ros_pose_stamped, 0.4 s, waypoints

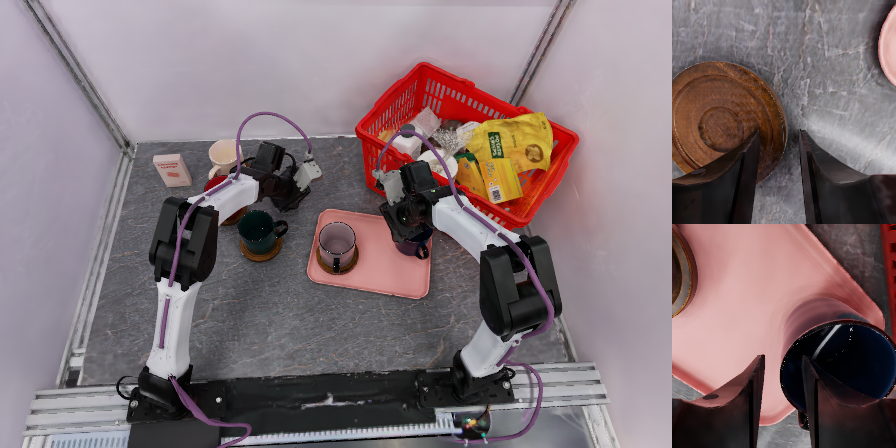R 353 -201 84, 38 22 -90, 51 -86 0, 30. L 504 66 24, 38 -49 -78, -89 -42 -17, 30. Camera -138 -13 967, 51 -3 -86, -5 -100 1
right_pose: {position: {x: 0.3530, y: -0.2005, z: 0.0843}, orientation: {x: -0.940, y: -0.256, z: -0.217, w: 0.060}}
right_gripper: {position: 0.0299}
left_pose: {position: {x: 0.5041, y: 0.0656, z: 0.0237}, orientation: {x: 0.783, y: -0.527, z: 0.313, w: 0.104}}
left_gripper: {position: 0.0295}

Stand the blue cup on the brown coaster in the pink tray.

right_pose: {position: {x: 0.3529, y: -0.2011, z: 0.0769}, orientation: {x: -0.941, y: -0.255, z: -0.214, w: 0.058}}
right_gripper: {position: 0.0301}
left_gripper: {position: 0.0298}
